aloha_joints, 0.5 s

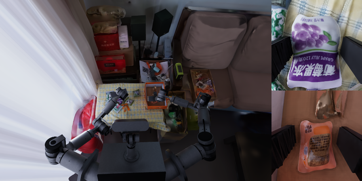R joints -3 50 31 -87 35 76 67, 535 -211 30, 49 2 -87, 2 -100 -1, 62. L joints -11 108 -90 -32 21 84 -59, 566 115 17, 31 7 -95, 30 -95 3, 72. Camera -88 -15 1307, 48 -2 -88, -4 -100 0
[-0.185, 1.889, -1.579, -0.556, 0.373, 1.472, -1.024, 1.00, -0.047, 0.872, 0.536, -1.521, 0.608, 1.326, 1.171, 0.86]

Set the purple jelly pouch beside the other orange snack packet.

[-0.181, 1.887, -1.581, -0.565, 0.372, 1.472, -1.019, 0.86, 0.029, 0.834, 0.555, -1.602, 0.679, 1.430, 1.161, 0.84]
